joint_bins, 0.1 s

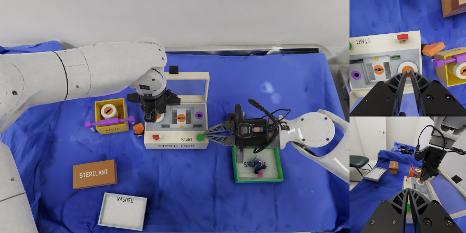R joints -53 -15 24 -113 40 -12 39, 327 -71 165, 11 92 -38, 98 -3 22, 0. L joints -16 -70 40 -89 4 -32 -51, 426 77 94, -1 -1 -100, 9 100 -1, 17. Camera 115 21 825, 37 0 -93, -1 -100 0

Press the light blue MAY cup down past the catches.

128 128 128 128 128 128 128 0 130 127 128 130 130 128 129 46
